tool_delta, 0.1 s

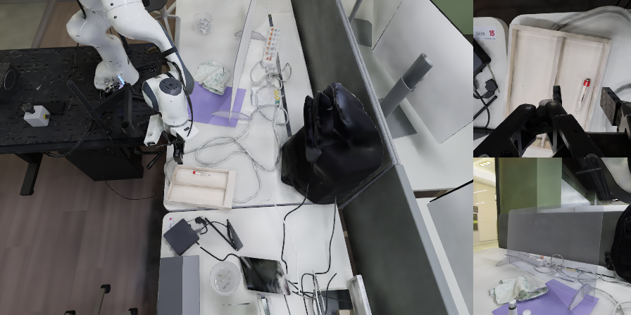R -222 974 490, -7 97 -23, -2 22 97, 46. Camera 1150, 0 89 45, 100 0 0

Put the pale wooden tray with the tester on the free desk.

R481476523493498508501
